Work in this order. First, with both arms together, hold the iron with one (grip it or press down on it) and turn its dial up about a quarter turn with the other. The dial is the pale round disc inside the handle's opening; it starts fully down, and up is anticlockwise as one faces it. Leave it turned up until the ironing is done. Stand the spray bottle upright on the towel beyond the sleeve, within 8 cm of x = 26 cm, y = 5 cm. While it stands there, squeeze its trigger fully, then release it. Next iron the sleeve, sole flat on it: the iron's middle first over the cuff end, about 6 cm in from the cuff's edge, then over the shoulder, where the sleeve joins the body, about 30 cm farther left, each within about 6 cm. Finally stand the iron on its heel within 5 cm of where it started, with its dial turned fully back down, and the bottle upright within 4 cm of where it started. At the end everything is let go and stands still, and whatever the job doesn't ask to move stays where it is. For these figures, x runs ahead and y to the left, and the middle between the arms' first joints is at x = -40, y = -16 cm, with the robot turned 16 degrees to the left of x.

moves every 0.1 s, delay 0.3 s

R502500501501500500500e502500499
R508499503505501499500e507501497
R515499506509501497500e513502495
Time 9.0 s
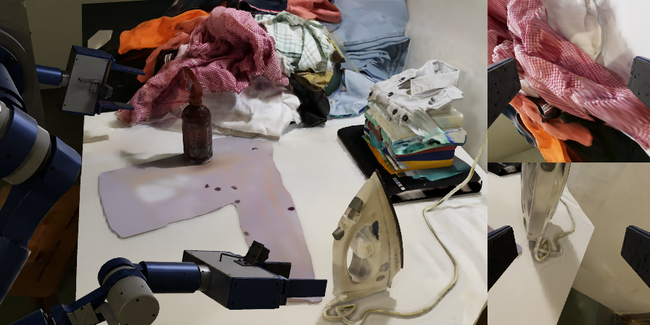C531 R524677456584535540551469420086e403661380 L434679637582536544466593486087e299653613

R520499510512500496500e520502493
R521500515515499496500e525503492
R519501518516497496500e527502492
R515503521515494496500e529501492
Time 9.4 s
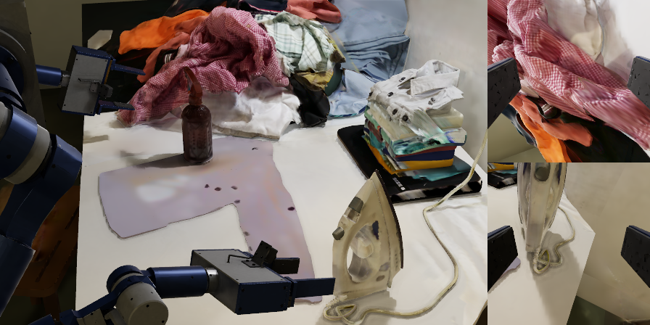C531 R529677458586529543550476417086e407662379 L434679637582536544466593486087e299653613

R510504522514493496500e529500492
R504505521512492497500e526498493
R499506518509491498500e523497493
R498506513507493499500e519497494
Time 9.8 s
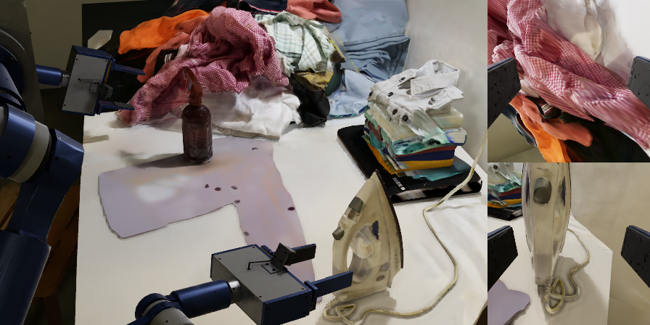C531 R536678468584510554554495416086e419662376 L434679637582536544466593486087e299653613

R498504507504496500500e511498496
R500501502e505499498
hold
hold
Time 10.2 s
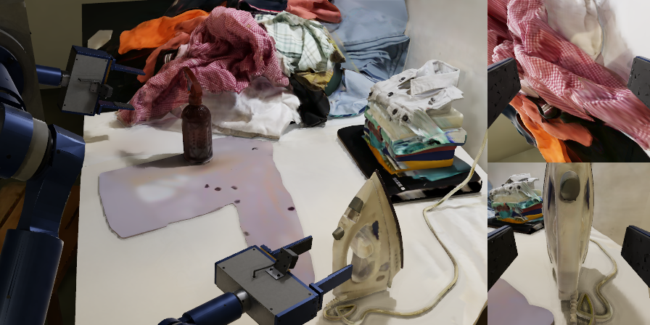C531 R536680473578503562562502421086e426662374 L434679637582536544466593486087e299653613

hold
hold
R504501502500500500461
R506502505500500500461
R507501505500500500482
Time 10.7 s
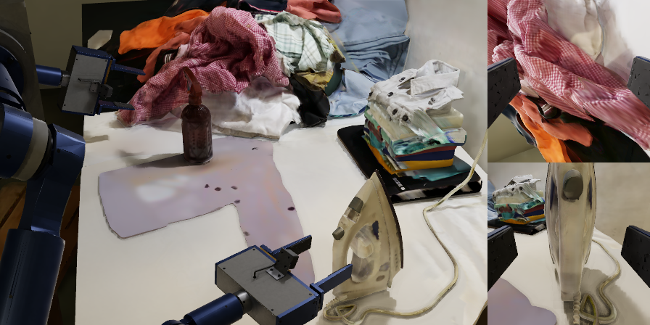C531 R536680474578503563563503422086e427662374 L434679637582536544466593486087e299653613

R507501505
R506501505
R505501504
R505501503
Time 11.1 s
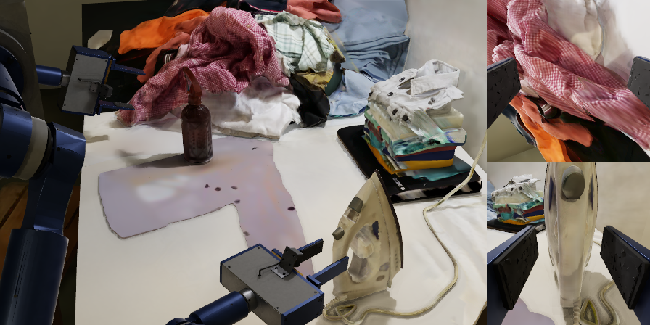C531 R538680476578502563563502422050e430663375 L434679637582536544466593486087e299653613

R505501503
R504501503
R503501502
R503500502
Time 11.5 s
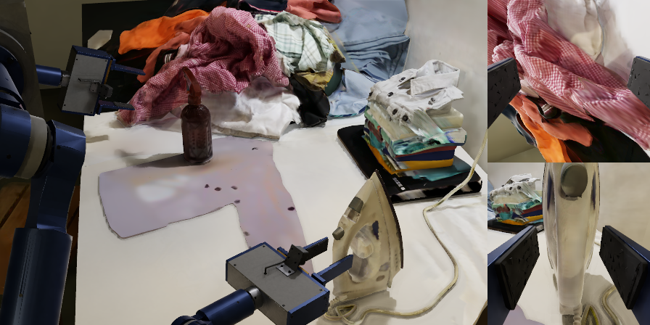C531 R540681478578502563563502422049e432664377 L434679637582536544466593486087e299653613

R504500502
R504501503
R504501503
R504500502
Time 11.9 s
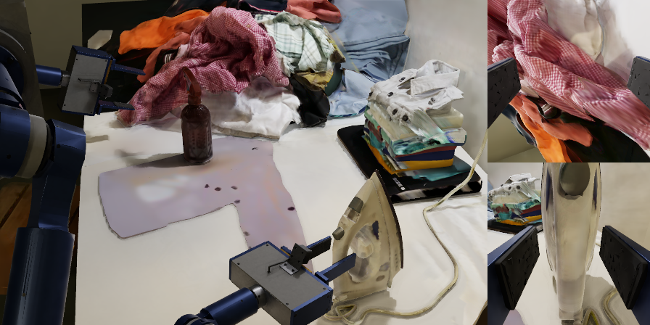C531 R541681478578502563563502422049e433664377 L434679637582536544466593486087e299653613

R503500502
R503501503
R504501503
R503501501
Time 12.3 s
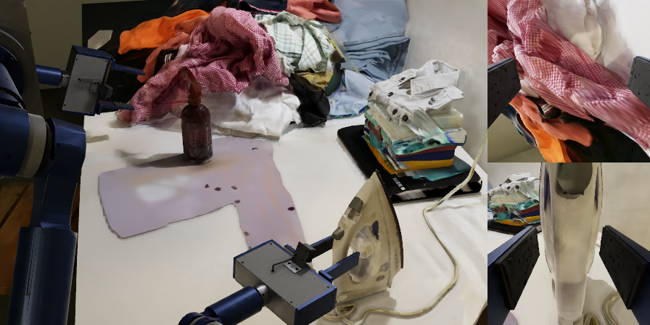C531 R543681480578502563563502422049e435665379 L434679637582536544466593486087e299653613

R501500500500500500460
R500500500501500500460
R500500500501500500473
R500500500500500500475
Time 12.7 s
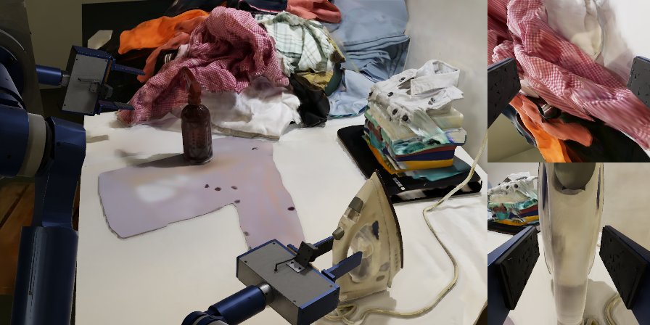C531 R544682480578503563563503422028e436665379 L434679637582536544466593486087e299653613

R500500500500500500475
R500500500500500500475
hold
hold
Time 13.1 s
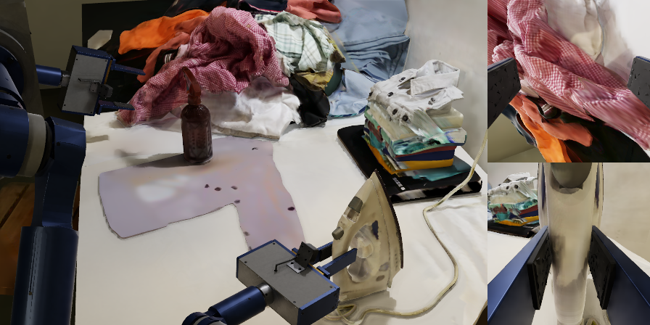C531 R544682480578502563563503422026e438664379 L434679637582536544466593486087e299653613

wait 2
R505496504496500504490
R510491508492500509490
R514489511490500513490
R516489512489500514490
R514490511491500511490
R511492509493500509490
R510494509493499508490
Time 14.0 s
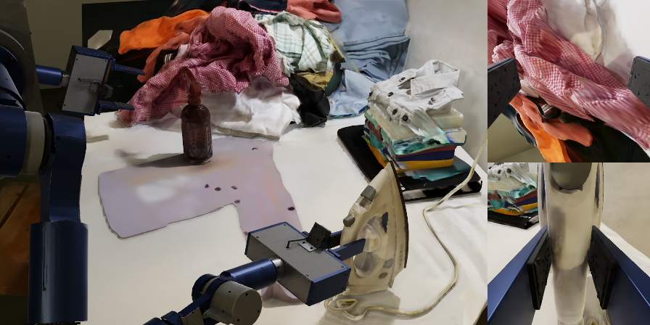C531 R549678485576524561562503422026e448662378 L434679637582536544466593486087e299653613

R509495507495500506490
R509495507495500506490
R510496509494500508490
R511496509494500508490
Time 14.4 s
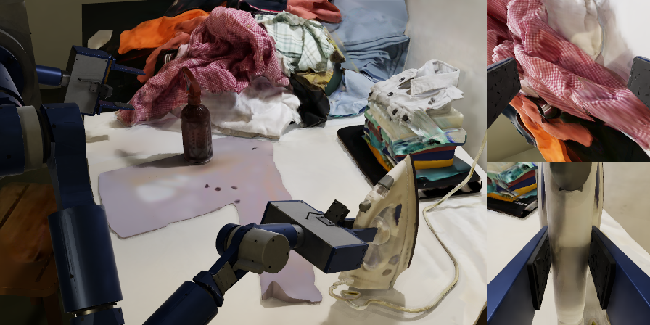C531 R554676488572539558562502422026e463658382 L434679637582536544466593486087e299653613

R509496507495500506490
R509497507495500506490
R510498509494500508490
R511498510493500508490
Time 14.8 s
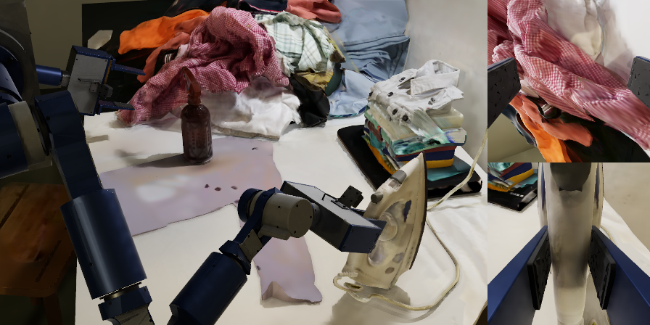C531 R557675491567550555562502422026e473656387 L434679637582536544466593486087e299653613

R509498508495500506490
R508499507495500506490
R510500508494500508490
R511500510493500508490
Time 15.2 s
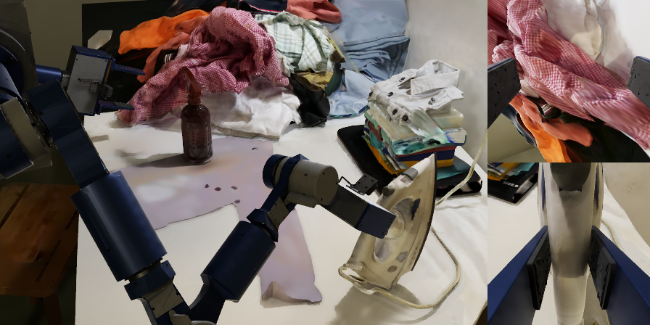C531 R561675494561561550562502421026e482652397 L434679637582536544466593486087e299653613

R508500508495500506490
R508499508495500507490
R509499509494500508490
R510498509493500508490
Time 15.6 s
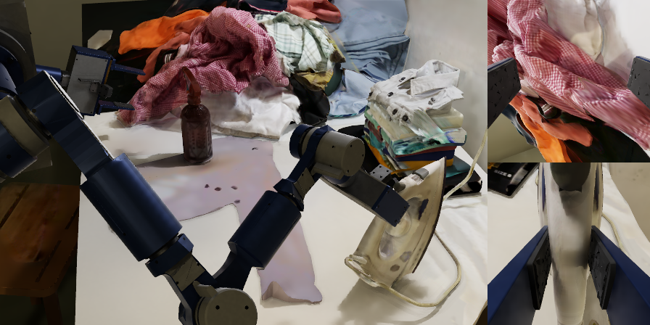C531 R566675497554573543561502421026e491646408 L434679637582536544466593486087e299653613

R508498508495500506490
R498490510497497503490
R489485511499495501490
R483477516499494500490
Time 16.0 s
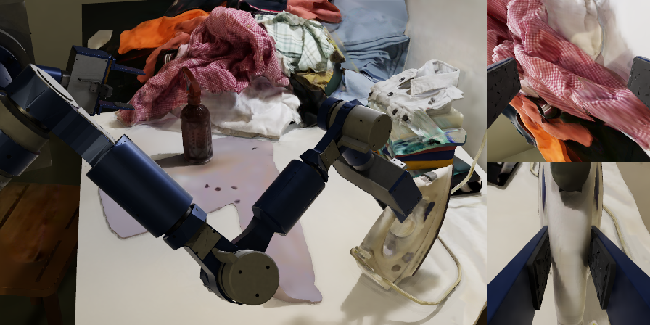C531 R569676500545581536560502420026e496641417 L434679637582536544466593486087e299653613

R479472519498492500490
R474467523499490501490
R472464525499490501490
R471463526498489501490
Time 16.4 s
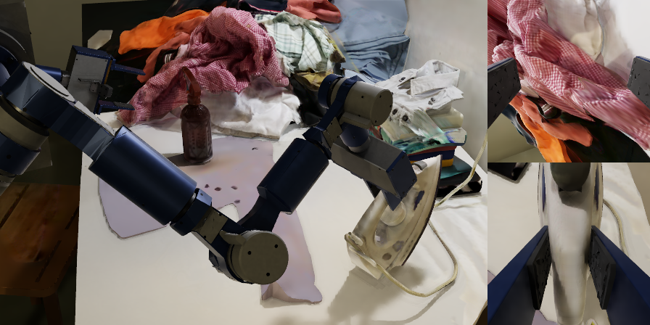C531 R562668505540584536567500426026e499636423 L434679637582536544466593486087e299653613

R471462526498489501490
R471463526498489501490
R471463526498489501490
R470463525498490501490
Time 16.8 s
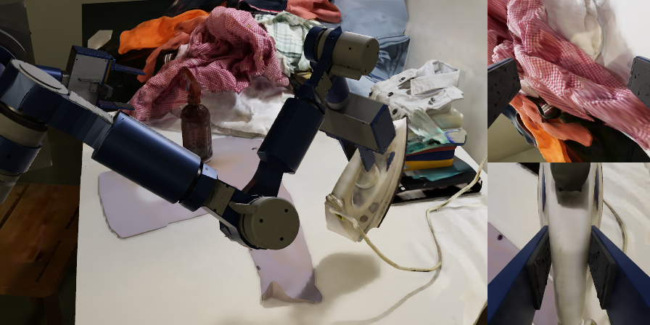C531 R552656514533586539576500435026e502629431 L434679637582536544466593486087e299653613

R470463525498490501490
R470463526498489501490
R470463526499489501490
R470463525499489501490
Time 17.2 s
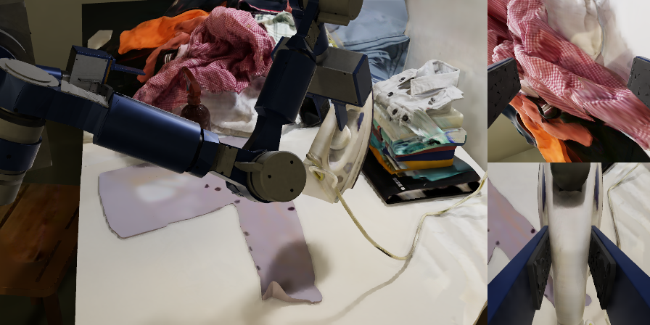C531 R538639526524589540586500449026e503617443 L434679637582536544466593486087e299653613

R470463525498489501490
R474467523498490501490
R477471520499492501490
R483479514499494501490
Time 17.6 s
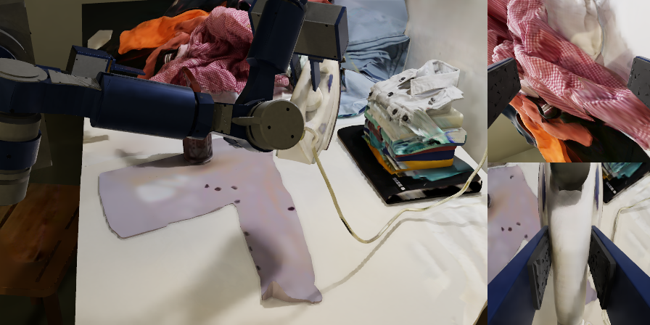C531 R526625536516590540593500463026e502605454 L434679637582536544466593486087e299653613

R487484511500495500490
R494492505
R498497502
hold
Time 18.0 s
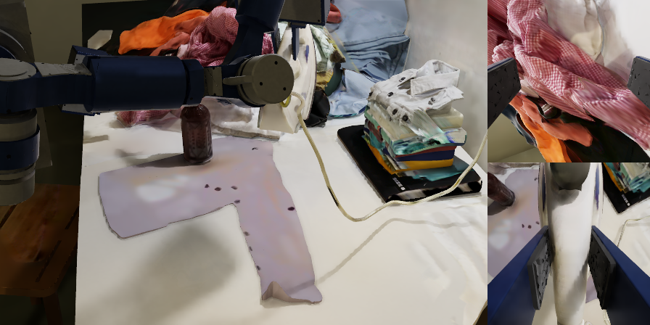C531 R519616542511591540596501471026e499595461 L434679637582536544466593486087e299653613

hold
hold
hold
hold
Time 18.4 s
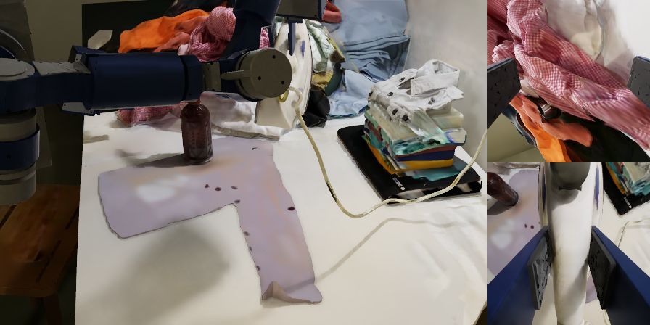C531 R518615543511591540596501472026e498594462 L434679637582536544466593486087e301652616

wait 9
L511484498495503499493
L522467495490506497493
L527459494489507496490
L527460494489507497491
L527460494489507497489
L527460494489507496491
L527459495489507496489
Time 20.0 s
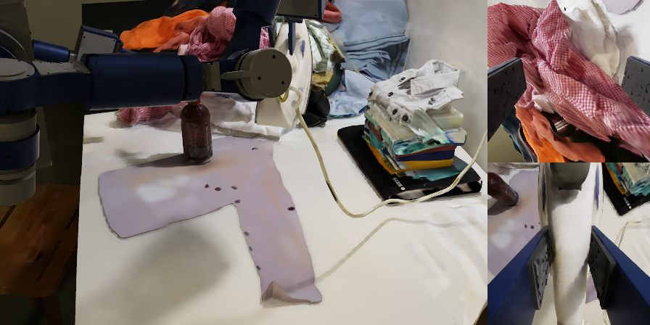C531 R518615543511591540596501472026e498594462 L445664634587538529469591474074e308647630

L526460495488507497492e524458540
L515476497494504498500e514472524
L504493499
hold
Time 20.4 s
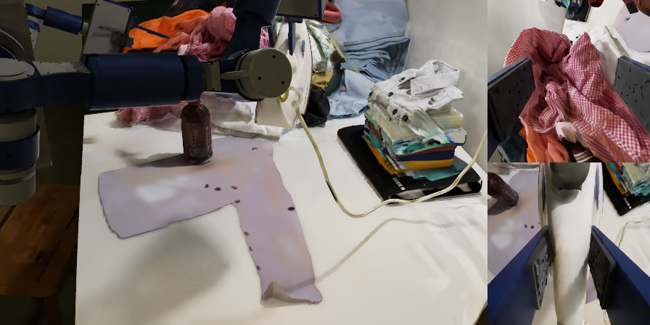C531 R518615543511591540596501472026e498594462 L456647632591538514470587461061e318638645

hold
hold
L499501503e499495502
L497502508499498502500e497484507
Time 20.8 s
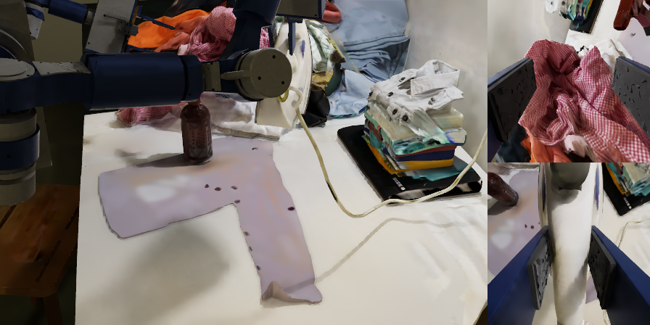C531 R518615543511591540596501472026e498594462 L457645631592537512470587461060e321632650

L495504512499497504500e498470513
L495502513499497504500e500457517
L498501509499498504500e506448518
L504499498498501504500e516444519
L510498485497503504500e527443517
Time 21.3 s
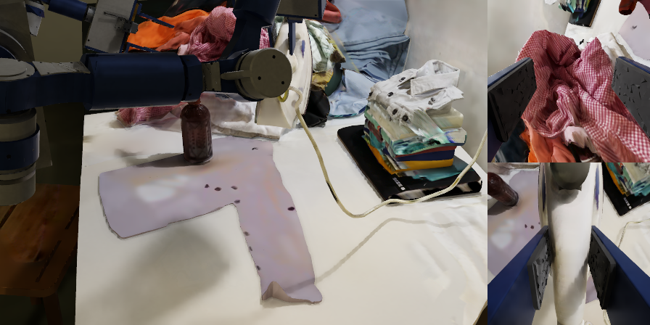C531 R518615543511591540596501472026e498594462 L455646637590541516469585458060e322620655

L515499470495505504500e537447514
L518501456493508503500e544456510
L518502448491509503500e545465506
L514503447492509503500e542475502
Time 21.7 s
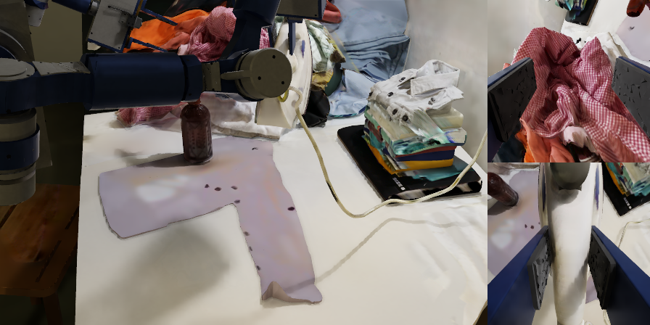C531 R518615543511591540596501472026e498594462 L458644634588545513465582454060e328601660

L509505454493507503500e534484500
L505503471495504502500e521492499
L501502489e508497500
L500501498
